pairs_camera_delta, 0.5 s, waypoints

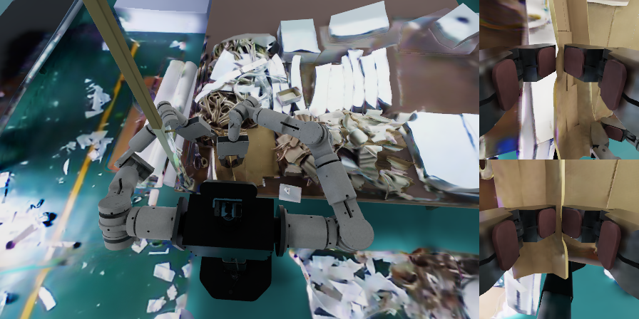R -54 35 1440, -8 48 88, 99 -3 11, 13. L -154 -91 1511, 42 33 85, 90 -24 -35, 14. Camera 1393, 0 -47 -88

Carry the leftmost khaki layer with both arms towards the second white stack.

R: position x=+53 y=-1 z=+5 rotation rx=-0.2 ry=-0.3 rz=+0.2 grip=-1 | L: position x=+51 y=-3 z=+7 rotation rx=+0.6 ry=+7.3 rz=-3.5 grip=-1
